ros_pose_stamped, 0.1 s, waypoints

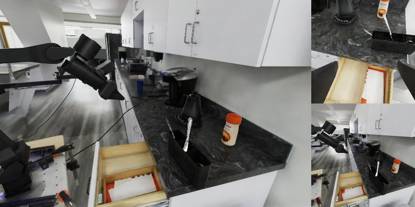R 358 -6 323, 77 -2 -63, -3 -100 -1, 86. Camera 171 -561 507, 51 78 -36, 84 -54 4
pose: {position: {x: 0.3576, y: -0.0065, z: 0.3227}, orientation: {x: 0.903, y: -0.018, z: 0.429, w: 0.001}}
gripper: {position: 0.0858}

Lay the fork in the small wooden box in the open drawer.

pose: {position: {x: 0.3992, y: -0.0129, z: 0.2899}, orientation: {x: 0.883, y: 0.052, z: 0.464, w: 0.050}}
gripper: {position: 0.0761}
